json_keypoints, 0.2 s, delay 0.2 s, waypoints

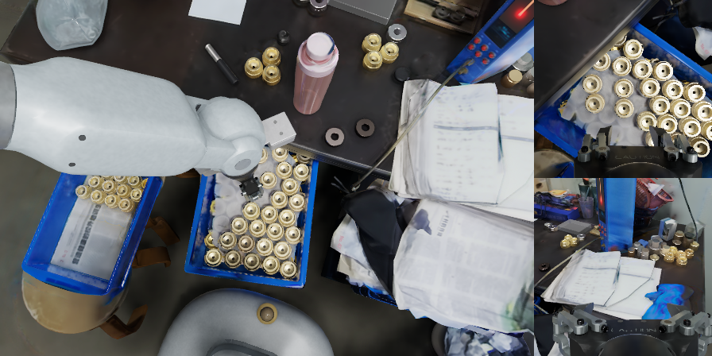R 416 -466 526, 77 27 -59, 34 -94 2, 101. L 421 130 306, 1 -3 -100, -71 -70 1, 54. Camera 270 39 1062, 22 7 -97, 30 -95 0
{"right": {"points": [324.6, -498.1, 596.0, 395.6, -409.5, 524.2, 437.2, -523.0, 527.1]}, "left": {"points": [418.8, 133.4, 426.0, 394.0, 103.9, 306.4, 447.2, 156.0, 305.7]}}

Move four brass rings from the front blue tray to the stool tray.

{"left": {"points": [423.2, 128.0, 411.6, 398.1, 102.7, 291.3, 450.2, 153.8, 291.8]}}
